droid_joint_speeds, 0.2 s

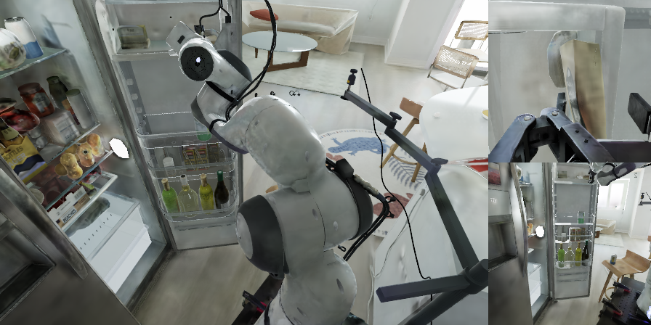R joints -16 -4 -16 -97 -53 163 -37, 612 -399 1484, 67 -70 -23, -16 17 -97, 64. Camera -34 215 1778, 46 -59 -67, -79 -61 0

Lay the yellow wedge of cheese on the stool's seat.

[0.01, 0.00, 0.00, 0.01, 0.06, -0.03, -0.06, 0.30]
